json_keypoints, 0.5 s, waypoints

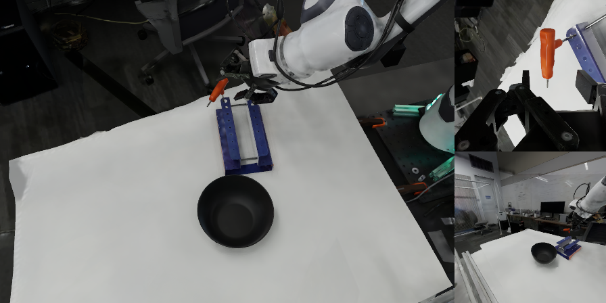R 599 -123 185, 50 -44 -74, -55 50 -67, 58. Camera 745 427 840, -13 -50 -86, -97 25 0
{"arm": {"points": [538.3, -70.0, 274.5, 620.1, -142.4, 211.2, 577.1, -103.2, 159.1]}}

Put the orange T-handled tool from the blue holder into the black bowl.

{"arm": {"points": [558.9, -88.4, 244.9, 636.4, -157.4, 176.4, 600.2, -124.6, 133.3]}}
